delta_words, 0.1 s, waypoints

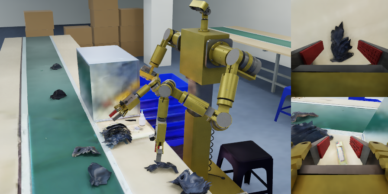R -212 814 1847, -75 55 -37, -46 -4 89, 51. L 59 807 1347, -9 100 0, -4 0 100, 82. Camera 870, 0 34 94, 100 0 0

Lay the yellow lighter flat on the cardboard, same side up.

R down 10 away 2 tipaway 0 open 5 L right 0 tipaway 0 open 1
